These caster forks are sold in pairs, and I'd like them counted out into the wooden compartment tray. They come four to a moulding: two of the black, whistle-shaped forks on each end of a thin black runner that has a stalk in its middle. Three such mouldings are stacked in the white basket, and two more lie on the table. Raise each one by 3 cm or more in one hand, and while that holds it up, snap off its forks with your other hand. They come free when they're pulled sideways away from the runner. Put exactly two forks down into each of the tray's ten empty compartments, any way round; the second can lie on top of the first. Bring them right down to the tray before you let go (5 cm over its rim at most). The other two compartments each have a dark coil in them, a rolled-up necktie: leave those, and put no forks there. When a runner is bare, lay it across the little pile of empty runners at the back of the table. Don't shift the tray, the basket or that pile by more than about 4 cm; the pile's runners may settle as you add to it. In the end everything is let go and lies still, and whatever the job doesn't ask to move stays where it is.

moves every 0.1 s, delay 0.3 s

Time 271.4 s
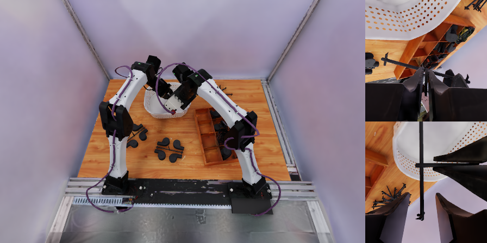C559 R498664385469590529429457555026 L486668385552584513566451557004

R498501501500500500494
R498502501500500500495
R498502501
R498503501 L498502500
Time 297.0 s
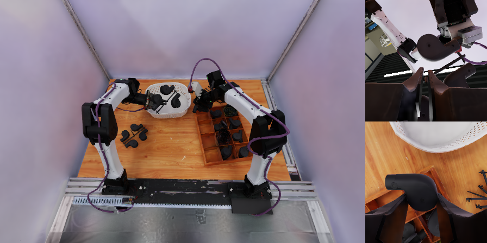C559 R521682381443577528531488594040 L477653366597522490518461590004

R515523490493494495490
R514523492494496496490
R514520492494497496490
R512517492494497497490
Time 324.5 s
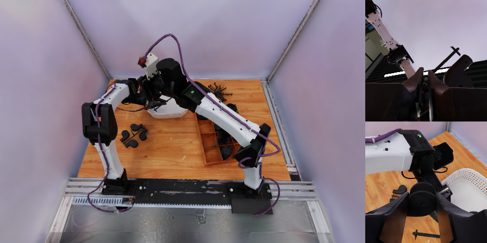C559 R458622363421529554557503582040 L477653366597521490518460590004

R556513491491508494490
R552527499489509493490
R548538502488509492490
R536533500489507493490
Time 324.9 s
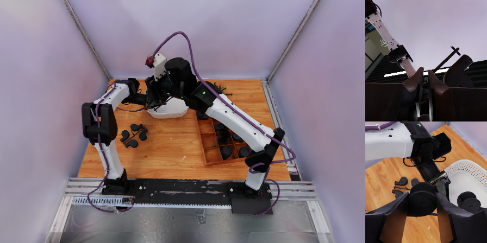C559 R468619357423532555559504581040 L477653366597521490518460590004

R535531499490507493490
R536527498491507494490
R541532499490508494490
R536525498492507495490
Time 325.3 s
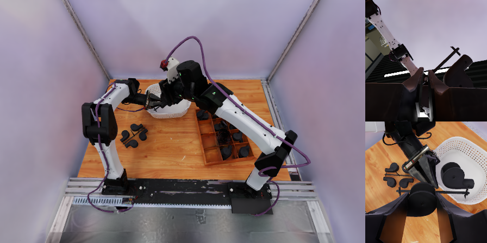C559 R479628359430543557565507575040 L477653366597521490518460590004

R535526499492507495490
R534528498491506495490
R539535499490507494490
R534528499491506495490
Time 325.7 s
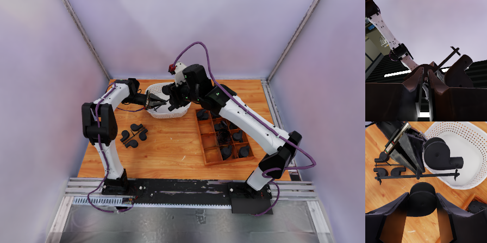C559 R488637360436551557571509570040 L477653366597521490518460590004

R534528498491507495490
R533528497491506495490
R537535497490507494490
R533529496491506494490
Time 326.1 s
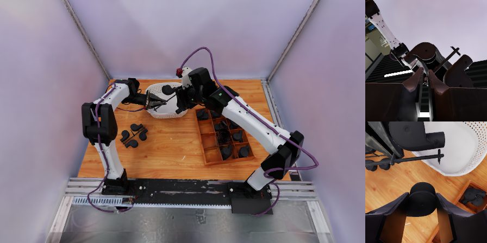C559 R496646362443559557575511565040 L477652366597521490518460590004

R533530496491507494490
R532530496491506494490
R537538497489507493490
R533531496491506494490
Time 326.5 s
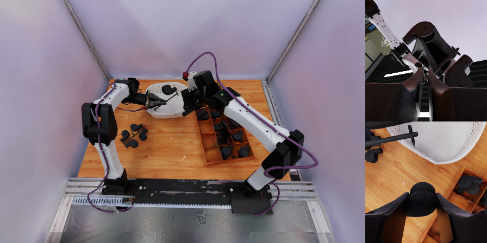C559 R503655364449566555579512560040 L477652366597521490518460590004

R532533496491506494490
R531537495490506494490
R535544496489507493490
R530537497490506494490
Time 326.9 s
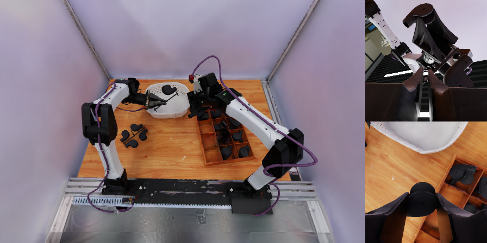C559 R511662365455572554584512554040 L477652366597521490518460590004

R528539498490505494490
R526543498490505494490
R529550497489505493490
R526546497490504493490
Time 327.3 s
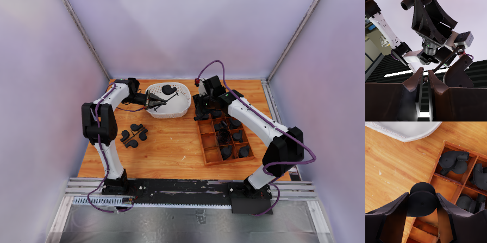C559 R519670366462577551587512547040 L477652366597521490518460590004

R520540497493503495490
R515534498495502496490
R513532497496501496490
R513531498496501496490
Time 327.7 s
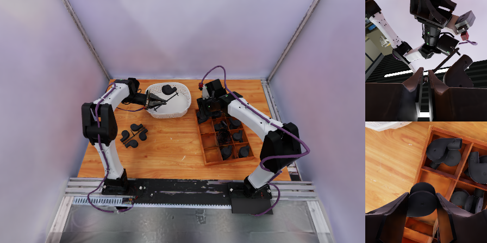C559 R525680366468583546590512542040 L477652366597521490518460590004

R512529497497501496490
R512526496497501497490
R512523496497500497490
R512522496497500497490
